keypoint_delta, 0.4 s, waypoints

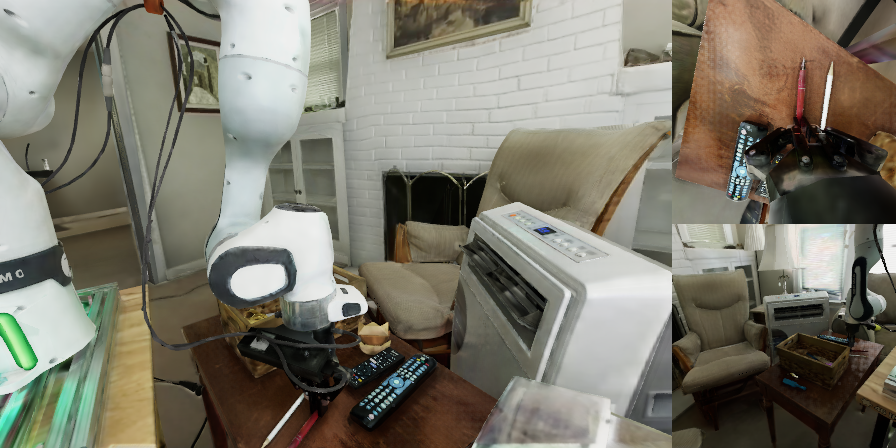R -61 434 459, -1 100 0, -88 0 48, 8. Camera 452, -2 25 97, 100 7 0

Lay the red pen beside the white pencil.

R501500500494500503507500496
